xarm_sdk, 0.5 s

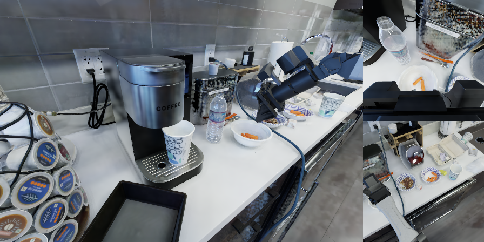R 543 85 110, 67 16 -73, 38 -92 14, 49. Camera 279 623 380, 72 -49 -49, -56 -83 2
arm.set_servo_cartesian([543.0, 84.5, 109.8, 168.9, -42.2, 29.8])
arm.set_gripper_position(560)

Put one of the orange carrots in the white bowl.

arm.set_servo_cartesian([510.0, 76.7, 155.5, 169.1, -41.6, 29.7])
arm.set_gripper_position(572)
